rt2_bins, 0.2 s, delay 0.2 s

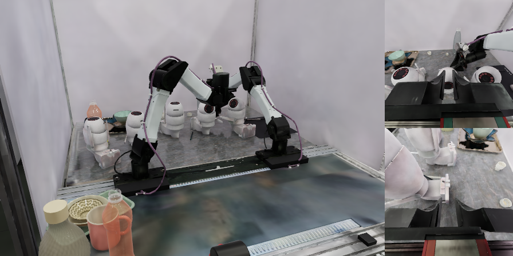R 460 -133 60, -8 95 -32, 100 9 2, 35. L 318 -100 230, 100 -7 0, -7 -100 0, 18. Camera -951 423 584, 88 -30 -37, -32 -95 0

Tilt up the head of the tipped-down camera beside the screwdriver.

0 128 128 128 128 128 128 206 129 128 128 128 128 128 202
